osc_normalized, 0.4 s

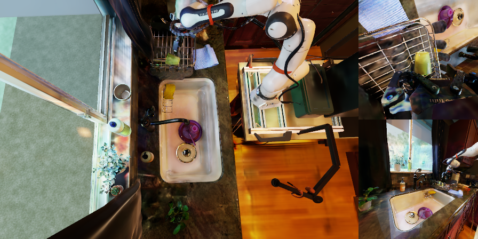R 582 -241 179, 13 38 -92, 31 86 40, 87. Camera 569 446 1233, 0 -22 -98, -100 0 0

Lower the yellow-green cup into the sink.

[-0.003, 0.015, -0.002, -0.009, -0.003, 0.002, -0.91]
